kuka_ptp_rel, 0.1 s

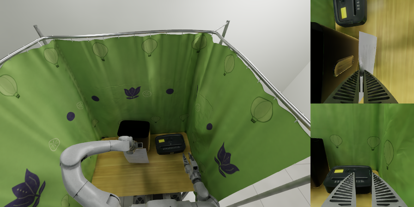R joints -133 -34 12 -153 34 -18 -23, 411 -258 304, 93 4 -36, 4 -100 1, 40. L joints -60 49 136 -131 -61 58 -18, 480 191 312, 29 0 -96, -96 0 -29, 8. Camera -51 27 1428, 69 -4 -72, -6 -100 -1

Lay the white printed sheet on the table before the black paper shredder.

R: GRIP(40.4)
L: PTP_REL {A1 0.63, A2 0.84, A3 0.14, A4 -2.04, A5 -1.13, A6 0.90, A7 1.92}
L: GRIP(0.0)
